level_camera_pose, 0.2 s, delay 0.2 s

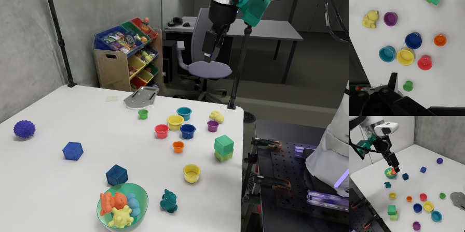R 119 214 668, -6 95 30, -48 24 -84, 88. Camera 659, 0 55 83, 100 0 0
R530554417494595530452524416088

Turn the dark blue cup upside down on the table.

R523584425515590540412531465048
